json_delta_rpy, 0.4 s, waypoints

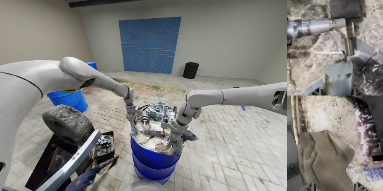R 383 -151 72, 5 13 -99, 91 -41 0, 44. L 556 106 48, -3 -9 -99, -96 28 1, 34. Base. Camera 52 23 669, 86 0 -51, 0 -100 0

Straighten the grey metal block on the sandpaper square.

{"right": {"rotation": {"roll": -0.1, "pitch": 0.0, "yaw": 0.1}, "grip": 0.36}, "left": {"position": {"x": 4.4, "y": 0.1, "z": 2.2}, "rotation": {"roll": -0.2, "pitch": -0.2, "yaw": 15.8}, "grip": 0.19}}
